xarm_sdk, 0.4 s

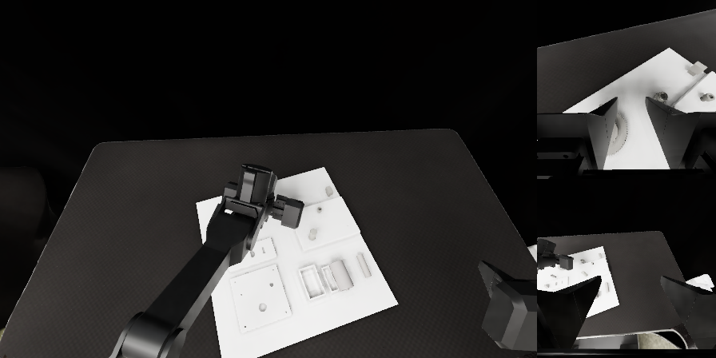R 351 -253 282, 76 0 -65, -2 -100 -2, 86. L 577 74 52, 67 -21 -71, -29 -96 0, 40. Camera 273 48 605, 55 5 -84, 3 -100 -3
right.set_servo_cartesian([350.5, -252.9, 281.7, -177.9, -49.6, -2.7])
right.set_gripper_position(849)
left.set_servo_cartesian([576.6, 73.9, 51.5, 179.8, -44.7, -16.9])
left.set_gripper_position(391)

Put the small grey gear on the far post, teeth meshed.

right.set_servo_cartesian([350.6, -252.7, 282.0, -177.9, -49.7, -2.7])
right.set_gripper_position(850)
left.set_servo_cartesian([581.4, 21.5, 50.6, 180.3, -37.9, -21.4])
left.set_gripper_position(397)
